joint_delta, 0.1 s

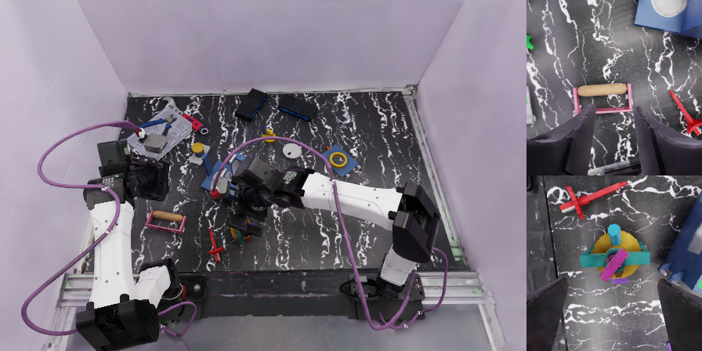R joints 63 98 79 -35 -16 -18, 162 91 147, 1 62 -79, 100 -6 -3, 86. L joints 13 55 59 -57 17 22, 229 315 204, 62 -17 -77, -27 -96 0, 35. Camera -178 29 962, 50 1 -87, -1 -100 -1

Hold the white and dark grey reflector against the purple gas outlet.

R495489505492507483501 L500500500500500500501
